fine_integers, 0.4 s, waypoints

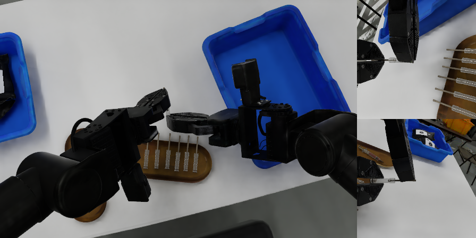R 425 -39 107, 39 69 -60, 22 -71 -67, 8. L 475 -28 132, 46 -50 -73, 27 86 -43, 3. Camera 255 -4 1021, 18 -5 -98, -25 -97 0
42457,-3854,10737,-22829,-632,-5870,781,47451,-2772,13225,1923,25004,-6742,260

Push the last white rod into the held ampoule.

42535,-3914,10764,-22839,-633,-5891,0,47124,-2716,13233,1820,25038,-6834,2651
